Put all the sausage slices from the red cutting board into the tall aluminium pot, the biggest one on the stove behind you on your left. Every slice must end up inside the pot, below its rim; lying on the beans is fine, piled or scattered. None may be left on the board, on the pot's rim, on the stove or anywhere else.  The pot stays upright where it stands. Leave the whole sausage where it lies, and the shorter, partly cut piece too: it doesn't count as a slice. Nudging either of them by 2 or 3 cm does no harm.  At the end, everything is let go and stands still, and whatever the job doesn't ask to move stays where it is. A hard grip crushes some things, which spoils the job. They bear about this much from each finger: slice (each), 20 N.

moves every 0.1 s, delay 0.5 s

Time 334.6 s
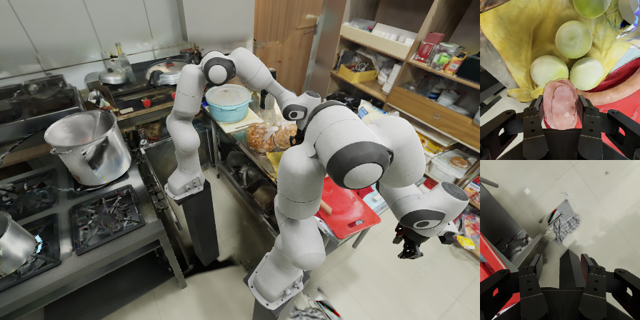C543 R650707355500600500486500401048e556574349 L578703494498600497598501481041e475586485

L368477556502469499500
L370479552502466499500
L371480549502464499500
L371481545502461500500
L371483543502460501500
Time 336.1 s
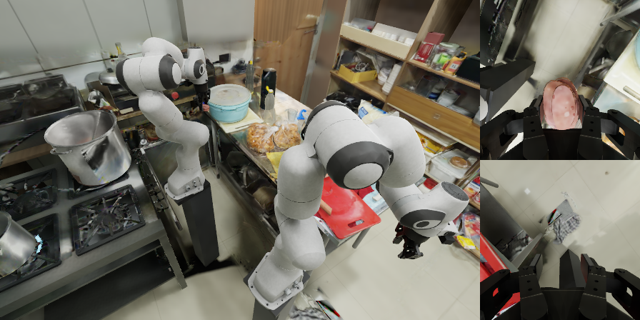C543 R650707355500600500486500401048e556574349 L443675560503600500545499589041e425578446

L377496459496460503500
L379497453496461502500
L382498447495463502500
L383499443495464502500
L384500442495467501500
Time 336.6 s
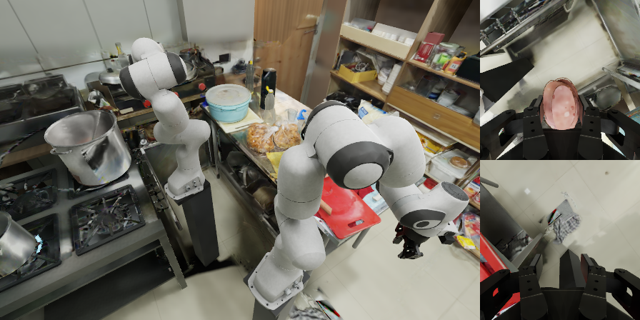C543 R650707355500600500486500401048e556574349 L393669557503600503494497600041e429578445

L384501442494469501500
L385504449495473500500
L386506457495478500500
L391509470495483500500
L396512480494488500500
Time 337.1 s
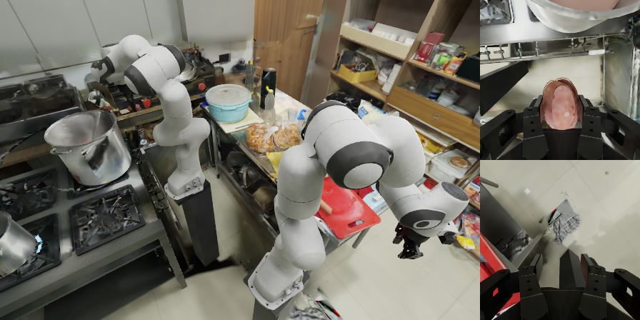C543 R650707355500600500486500401048e556574349 L348666539501600504450497586041e429576453

L410514492493492499500
L422516499493495499500
L440515501493497498500
L454513500494499498500
L470509497496499498500
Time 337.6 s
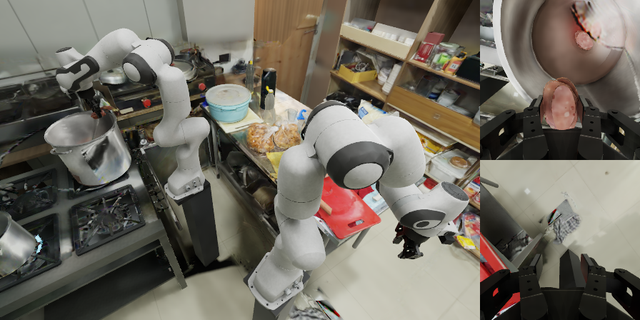C543 R650707355500600500486500401048e556574349 L307664521499600506425495566041e417576474

L481505494498499498500
L490502492
L495501491
L498501490
L499502490
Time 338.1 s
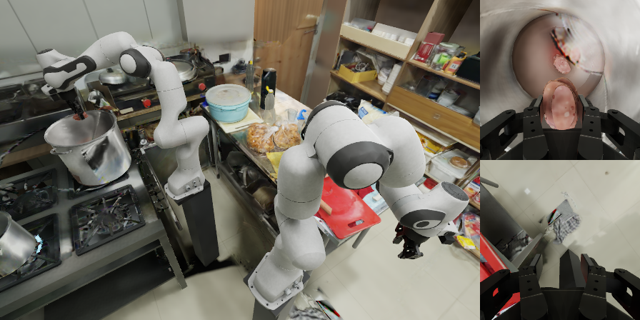C543 R650707355500600500486500401048e556574349 L284668523499600501422498563041e402586498

L499503492
L499503495
L500502498
hold
hold
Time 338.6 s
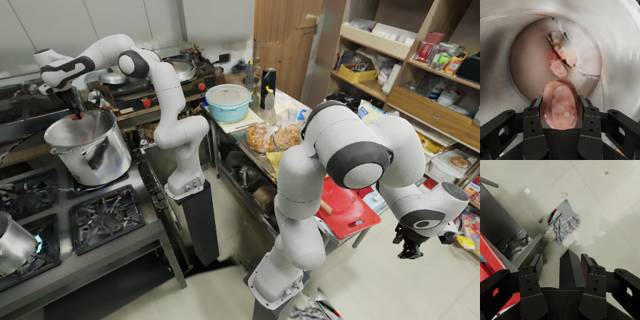C543 R650707355500600500486500401048e556574349 L280668523500600500422500563041e398589501

hold
hold
hold
hold
L500501500
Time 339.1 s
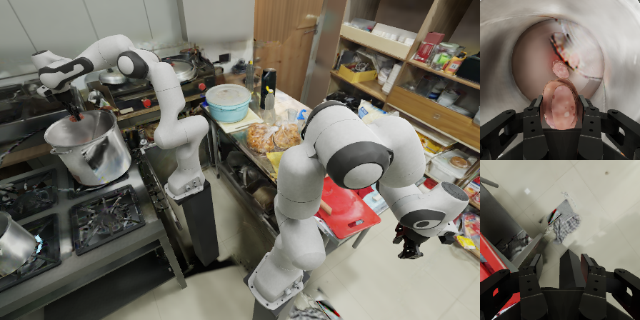C543 R650707355500600500486500401048e556574349 L280669521501600500422500562041e397589501

L499503499
L498513498
L497523498
L496541496
L494555496
L495572496
L496582496
L498587497
L499587497
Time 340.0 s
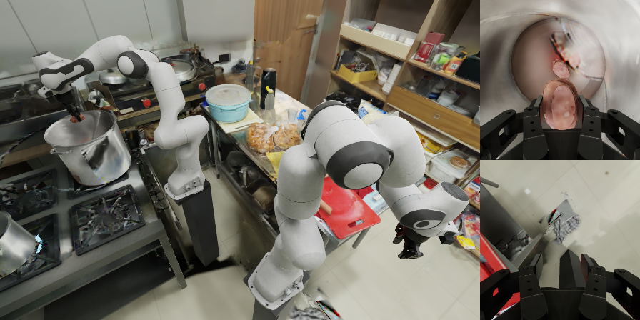C543 R650707355500600500486500401048e556574349 L280671521502600500422501562041e396590502

L499580498
L498572498
L497556498
L497543498500500503500
L497526499500500503500
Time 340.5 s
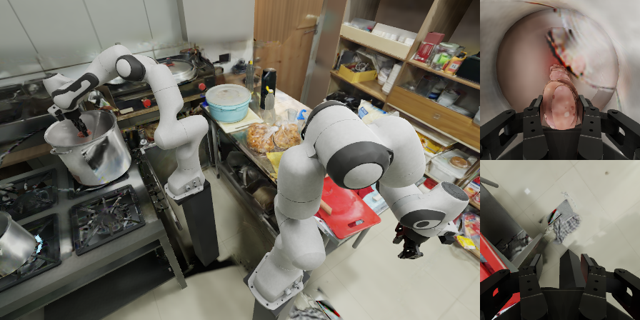C543 R650707355500600500486500401048e556574349 L279698520502600500421502562041e391597507

L497514500500500503500
L497504500501501503500
L497500500501501503500
L498498500
L498499500
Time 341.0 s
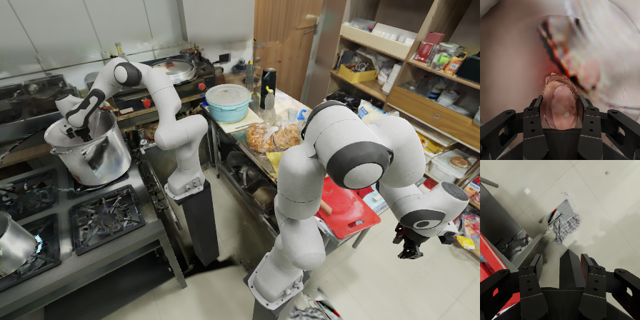C543 R650707355500600500486500401048e556574349 L279723520503600499421503562041e384607513

hold
hold
hold
hold
L503499500
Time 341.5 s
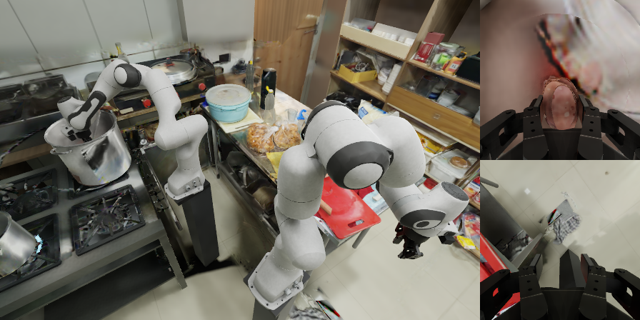C543 R650707355500600500486500401048e556574349 L279726520502600499421502562041e384608514

L503498500
L503497500
L502497500
L502498500
hold
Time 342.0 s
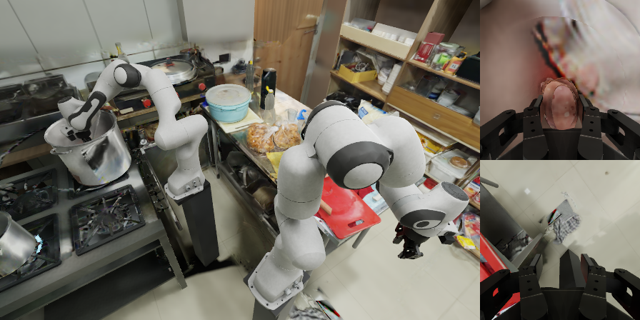C543 R650707355500600500486500401048e556574349 L278726520500600499422501562041e384608514

hold
hold
L499501500500500500522
L499501500500500500522
L499500500500500500517
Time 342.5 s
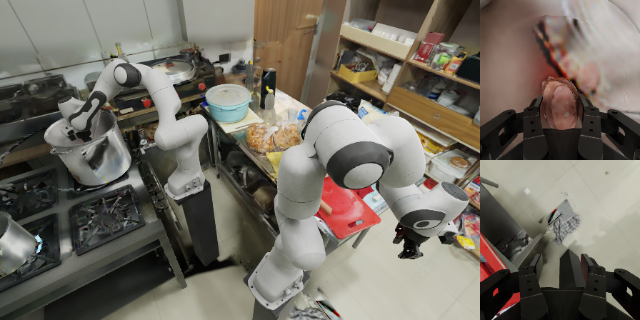C543 R650707355500600500486500401048e556574349 L279725520500600500422500562041e384608513

L499500500500500500508
hold
hold
hold
hold
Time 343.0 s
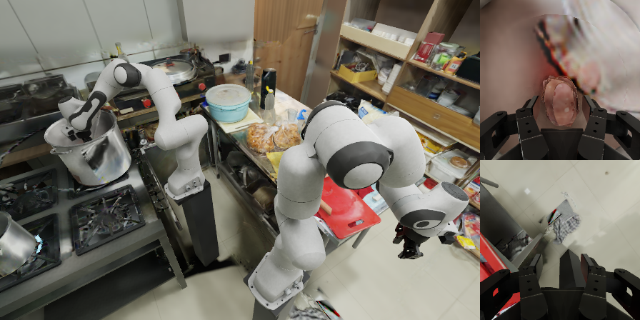C543 R650707355500600500486500401048e556574349 L279725520500600500422500562058e384607513

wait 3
L499498500
L499495500
L499481500
L499468500
L500446499
L503428498
L505411497498500498500
L507402498497499498500
L508403498497497498500
L508408498497497498500
